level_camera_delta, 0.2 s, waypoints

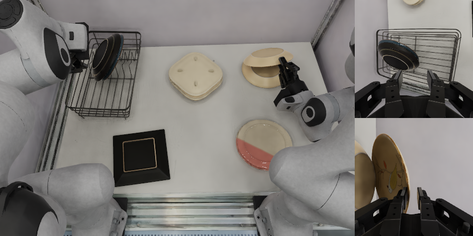R 376 836 699, -26 -8 96, 2 -100 -8, 18. L -320 637 576, 7 89 44, 1 45 -90, 42. Camera 973, -3 87 48, 100 4 0

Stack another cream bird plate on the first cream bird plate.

R505535485493499496510 L500500500500500500501
